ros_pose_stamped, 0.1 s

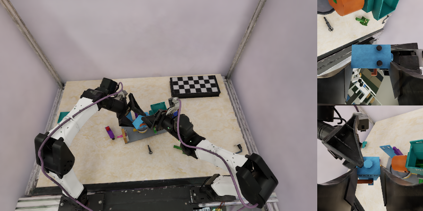R 302 -20 256, 73 68 -6, 48 -57 -66, 46. L 304 26 244, 0 -76 -65, 29 -63 72, 76. Camera -131 -43 983, 56 -3 -83, -6 -100 0
right_pose: {position: {x: 0.3019, y: -0.0199, z: 0.2557}, orientation: {x: -0.729, y: -0.009, z: -0.505, w: 0.462}}
right_gripper: {position: 0.0457}
left_pose: {position: {x: 0.3036, y: 0.0257, z: 0.2443}, orientation: {x: 0.900, y: 0.134, z: -0.062, w: 0.411}}
left_gripper: {position: 0.0757}

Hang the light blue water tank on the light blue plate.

right_pose: {position: {x: 0.3018, y: -0.0199, z: 0.2559}, orientation: {x: -0.729, y: -0.009, z: -0.505, w: 0.462}}
right_gripper: {position: 0.0000}
left_pose: {position: {x: 0.3037, y: 0.0256, z: 0.2440}, orientation: {x: 0.900, y: 0.134, z: -0.062, w: 0.411}}
left_gripper: {position: 0.0344}
